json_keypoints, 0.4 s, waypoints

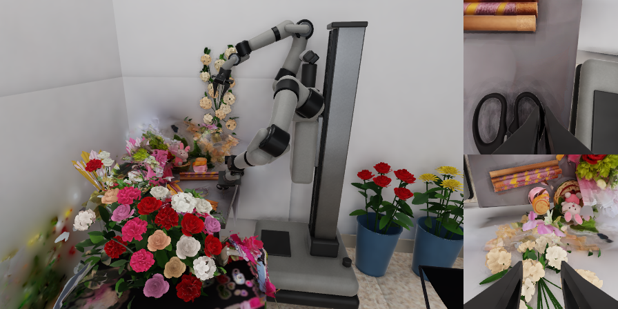R 394 -148 427, 29 0 -96, 96 0 29, 34. L 316 25 33, 13 -68 -72, -98 -18 -2, 5. Camera 131 1233 631, 13 -93 -34, -99 -14 0
{"right": {"points": [359.3, -148.4, 541.5, 368.4, -148.1, 418.8, 419.9, -148.0, 434.4]}, "left": {"points": [299.6, 107.4, 119.1, 303.4, 23.1, 32.9, 327.9, 27.4, 33.3]}}

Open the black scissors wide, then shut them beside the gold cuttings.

{"right": {"points": [359.1, -148.6, 541.4, 368.0, -148.2, 418.6, 420.3, -148.1, 434.6]}, "left": {"points": [299.6, 106.0, 110.6, 305.5, 21.2, 25.3, 325.2, 24.6, 25.6]}}
